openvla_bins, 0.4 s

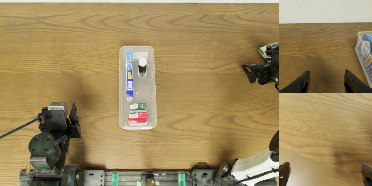R 428 -105 858, -29 -44 85, 95 -27 18, 87. L -219 40 704, -1 -79 61, 100 0 1, 40. Camera 893, 1 -32 -95

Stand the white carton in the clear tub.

164 132 136 142 124 125 237 128 128 128 128 128 128 106
